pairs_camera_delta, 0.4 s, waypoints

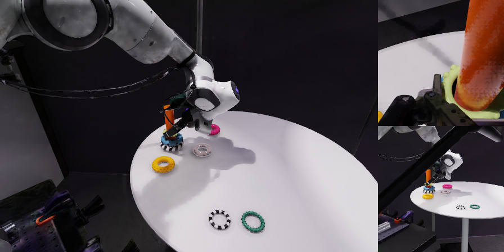R -83 22 841, -69 40 60, 44 -42 79, 66. Camera 501, -1 -88 -48

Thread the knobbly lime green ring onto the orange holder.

position x=+1 y=+9 z=+7 rotation rx=+0.1 ry=+0.2 rz=-0.4 grip=+15
